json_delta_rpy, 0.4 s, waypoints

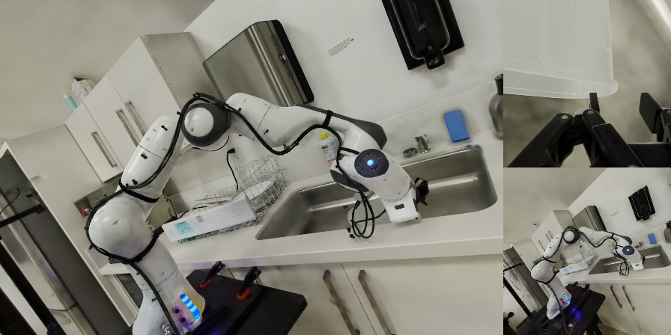R 585 -466 82, 65 12 -75, 68 -53 51, 46. Camera -199 -807 555, 63 75 -17, 63 -63 -46

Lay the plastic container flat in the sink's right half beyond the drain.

{"arm": {"position": {"x": 5.8, "y": 16.4, "z": -4.7}, "rotation": {"roll": 0.2, "pitch": 0.5, "yaw": 0.9}}}
